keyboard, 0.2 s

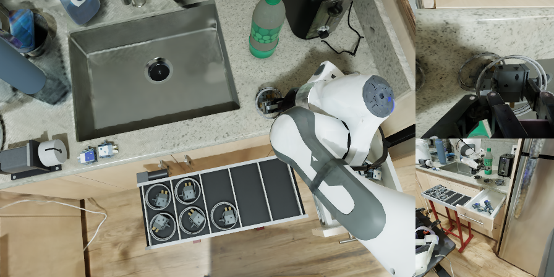R 133 765 295, -35 89 31, -93 -27 -26, 36. Camera 850, -6 97 26, 100 6 0

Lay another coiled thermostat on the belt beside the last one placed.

> a22 r3 s47 k3 l3 x35
